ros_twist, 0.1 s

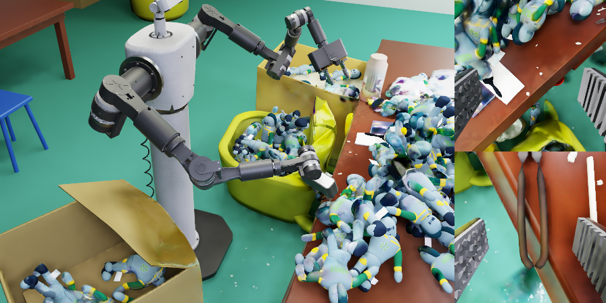R 705 -157 660, 22 42 -88, 87 -49 -1, 59. L 666 217 955, 58 -28 -77, -67 -71 -24, 66. Camera 824 -1538 1767, -28 78 -56, 94 34 0

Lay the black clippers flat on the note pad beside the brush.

right_twist: {linear: {x: 0.000, y: 0.000, z: -0.011}, angular: {x: 0.00, y: 0.00, z: 0.00}}
right_gripper: {position: 0.058}
left_twist: {linear: {x: 0.000, y: 0.000, z: 0.000}, angular: {x: 0.00, y: 0.00, z: 0.00}}
left_gripper: {position: 0.066}
